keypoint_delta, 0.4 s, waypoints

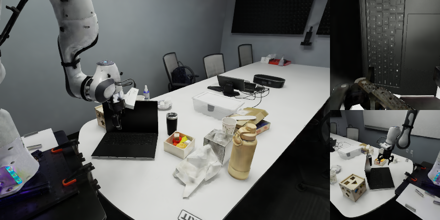R -238 464 792, 1 97 26, -5 26 -96, 88. Camera 639, -1 44 90, 100 1 0

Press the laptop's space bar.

R500500500501498505500501496
